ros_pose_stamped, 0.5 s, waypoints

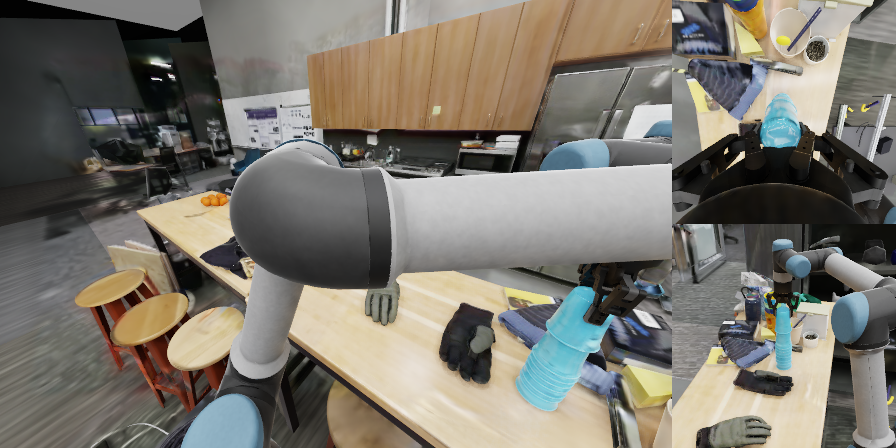R 448 -471 279, 0 1 -100, -100 0 0, 52. Camera -33 -244 607, 76 48 -44, 51 -86 -5
pose: {position: {x: 0.4481, y: -0.4714, z: 0.2785}, orientation: {x: -0.708, y: 0.706, z: 0.003, w: 0.002}}
gripper: {position: 0.0518}

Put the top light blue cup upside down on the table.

pose: {position: {x: 0.4521, y: -0.3554, z: 0.3277}, orientation: {x: -0.708, y: 0.706, z: -0.001, w: 0.001}}
gripper: {position: 0.0117}
